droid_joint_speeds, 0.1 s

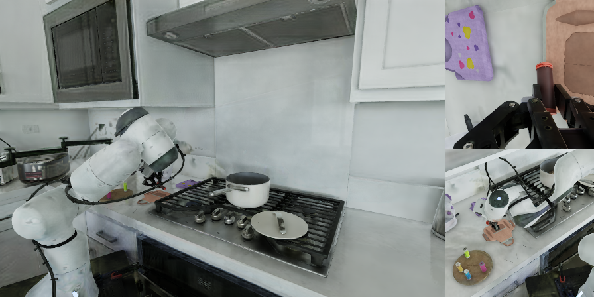R joints -38 54 93 -135 -98 117 0, 413 -429 54, 17 -55 -82, -24 78 -58, 19. Camera -811 -56 465, 82 -54 -17, -55 -84 -1

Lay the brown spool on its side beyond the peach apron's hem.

[0.57, -0.06, -0.31, 0.59, 0.45, -0.56, -0.60, 1.00]
